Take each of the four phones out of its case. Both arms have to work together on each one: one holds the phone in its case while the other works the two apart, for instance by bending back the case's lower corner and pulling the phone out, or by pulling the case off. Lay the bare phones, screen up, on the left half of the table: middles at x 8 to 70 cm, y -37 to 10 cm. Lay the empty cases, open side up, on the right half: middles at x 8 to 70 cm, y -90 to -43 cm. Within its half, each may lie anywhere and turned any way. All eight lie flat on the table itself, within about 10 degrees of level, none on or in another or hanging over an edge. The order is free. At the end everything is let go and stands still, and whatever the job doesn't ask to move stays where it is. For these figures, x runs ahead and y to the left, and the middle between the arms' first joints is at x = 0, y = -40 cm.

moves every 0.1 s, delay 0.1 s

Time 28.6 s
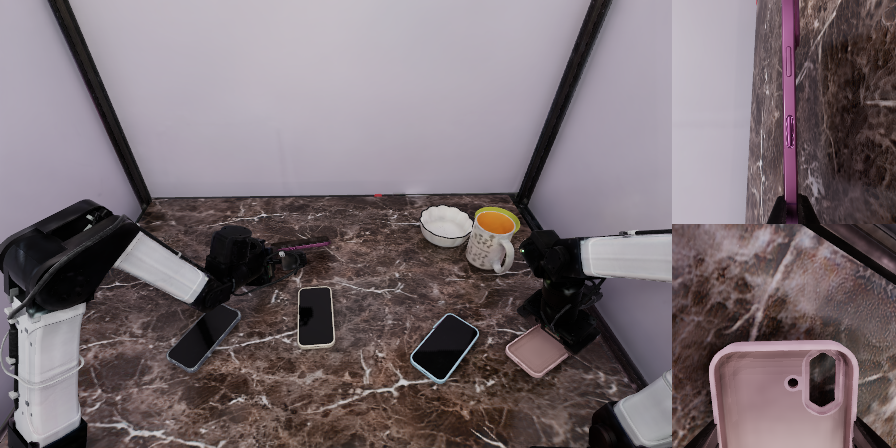C540 R605658354530595505549490413075 L460649410534543584508587452008

R501500526511499500490 L525504497500511494493
R502500525511499500490 L524507496500511494493
R502501525511499500490 L523508496500511494493
R503502525511499500490 L523508496500510495493
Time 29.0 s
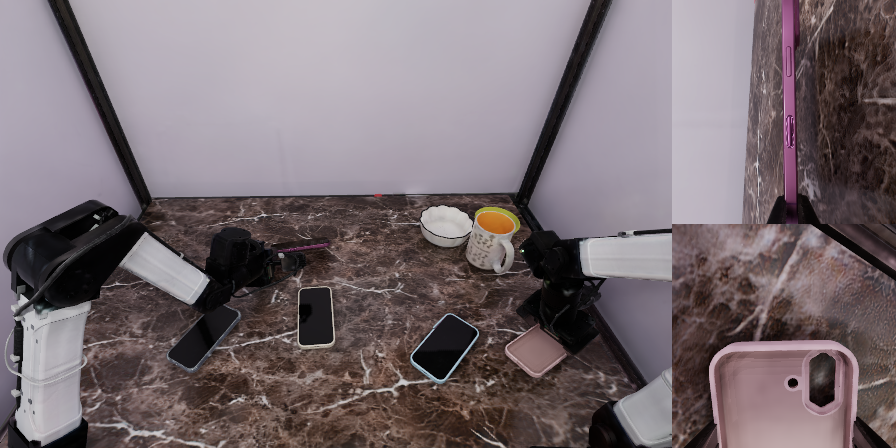C540 R605659354529596506550490414075 L460652410535542584509588453008

R503502525511499499490 L522505495499510495493
R502501525511500499490 L522502495499510495493
R502500525511500499490 L521500495499510495493
R502500525511500499490 L522500495499510495493
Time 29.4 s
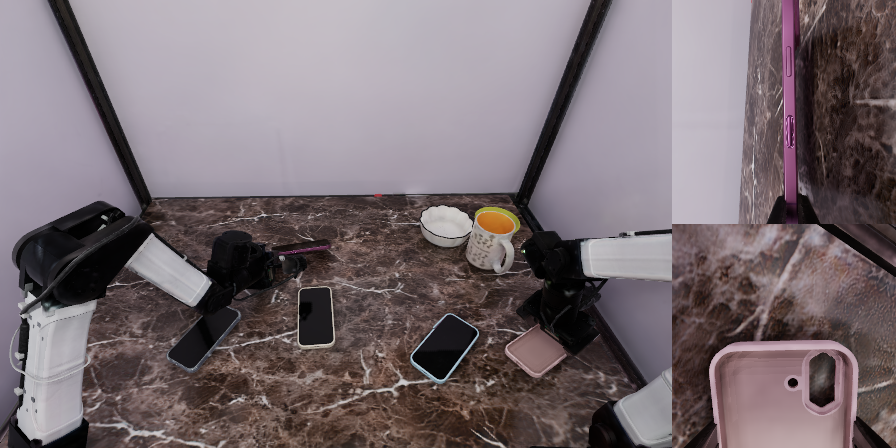C540 R605659354528596506550491414075 L460653410535542584509588453008

R502500525511500498490 L522500495499510495493
R502500525511500499490 L522500495499510495493
R502500525511500499490 L520500495499509495493
R502500525511500498490 L517500495499508496493
R502500525511500499490 L513500495499506497493
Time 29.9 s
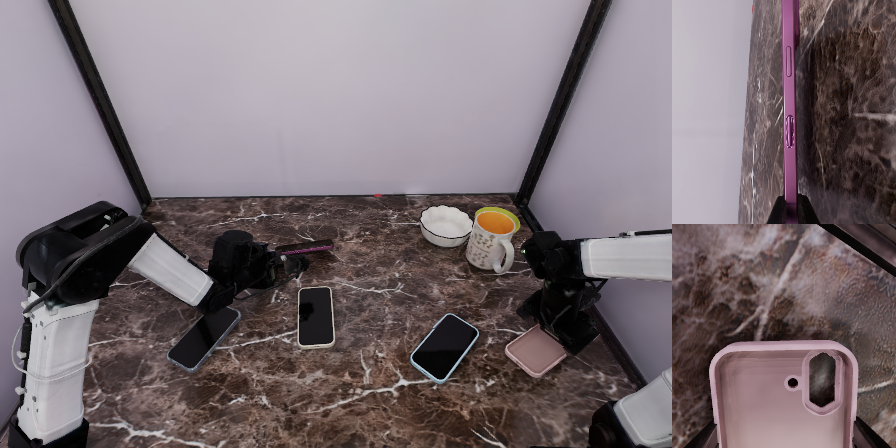C540 R605659354528596506550491414075 L463653410540541582509587452008

R502500525511500499490 L510500496499504498493
R502500525511499498490 L506499497
R502500525511500498490 L503500498
R503500525511500498490
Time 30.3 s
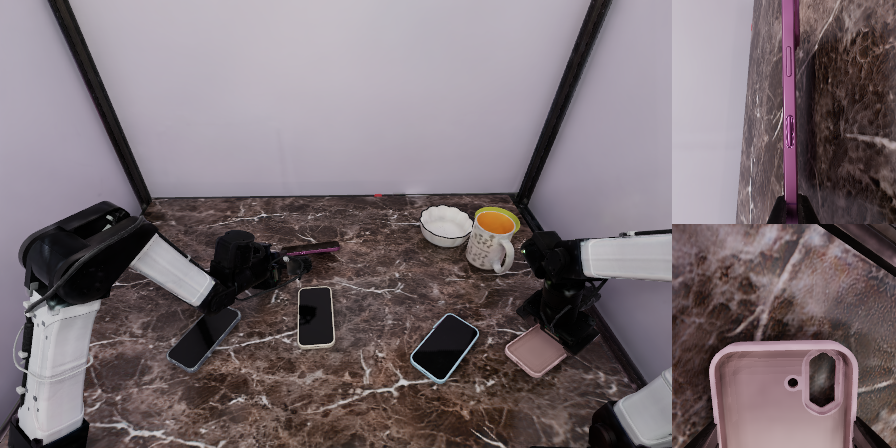C540 R605659354528596506550491414075 L466653409544541580509587451008

R503500525511500499490 L498501500
R502500525510500499490 L498501500
R502500525511500499490 L498501500
R502500525511500499490 L498501500
R502500525511500499490 L498501500
R502500525511500498490 L498501500
R502500525511500498490 L498501500
R502500525511500499490 L498501500
R503500525511500499490
R500500500500500500490 L500500500
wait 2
R500500502
R500500502501500500520 L499504500
R500500502501500500520 L498508500
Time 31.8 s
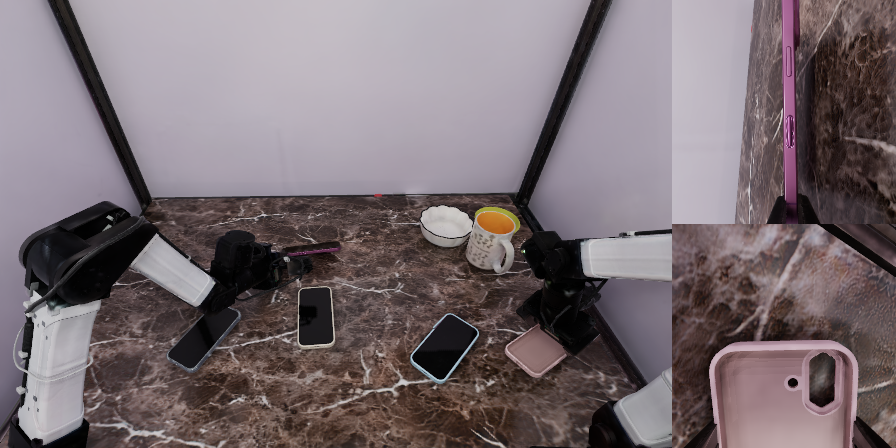C540 R605659354528596506550491414075 L466653409544541580509587451008

R498490501501500500518 L499509500499502503514
R495480508504500500500 L500509500497503506500
R491466507504500501500 L500507500496504508500
R488452509505500501500 L500508500495504511492
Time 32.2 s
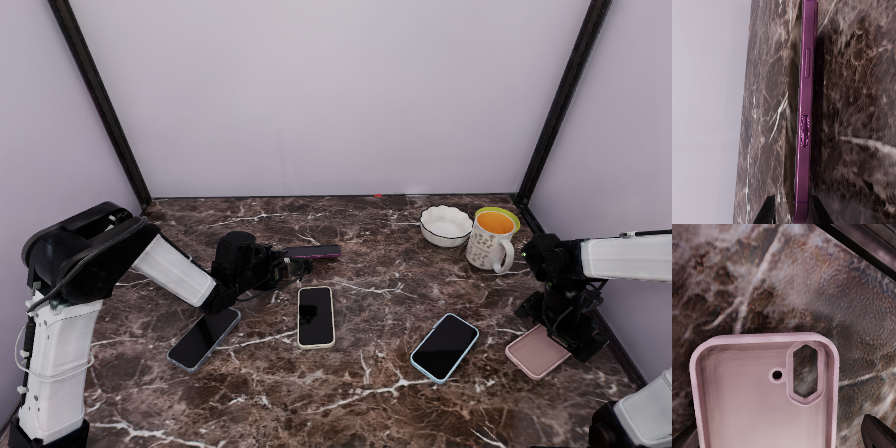C540 R605659351529596501549486414093 L466653410544541580508587451020

R484444512507500501500 L498511497493505514491
R472453511507497502500 L497512494493506515504
R462468506505496503500 L497511493493506515507
R454479504504494504500 L497508493493506514505
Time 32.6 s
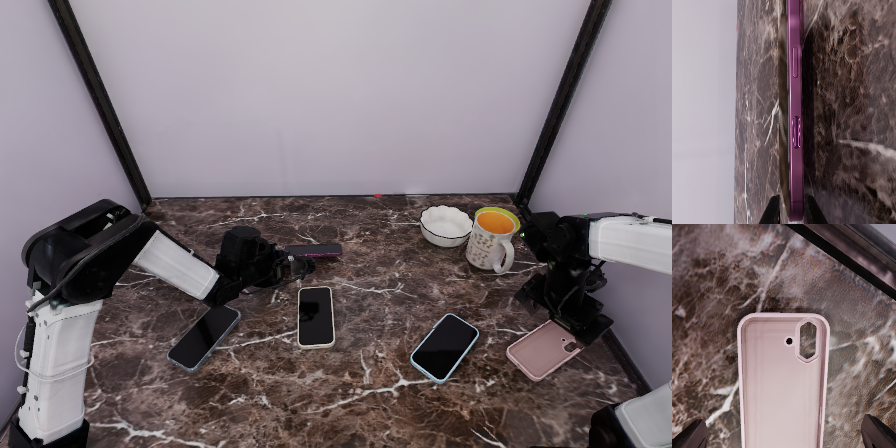C540 R600646352528596503552487415093 L467655411542547577501585447017

R451485506504495506500 L498504494494506512506
R449488510506496507500 L498501494495505510507
R447493512506496507500 L498502493496505509505
R459494512506498506500 L497504491496504508500
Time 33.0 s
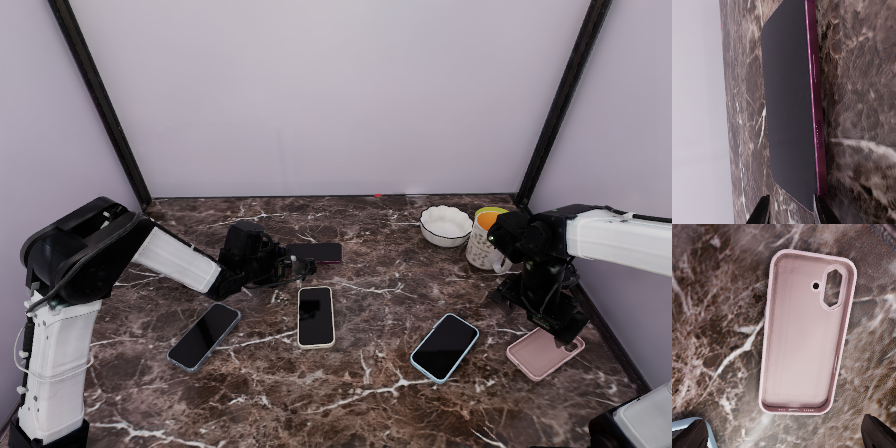C540 R587643350526597503560487421093 L467655411541552575494583445026

R458494513506497507500 L495505487496504507500
R455493513506497508500 L493503483496503506500
R446494513506495508500 L491501480496503505500
R454494513506496508500 L490504480496503506500
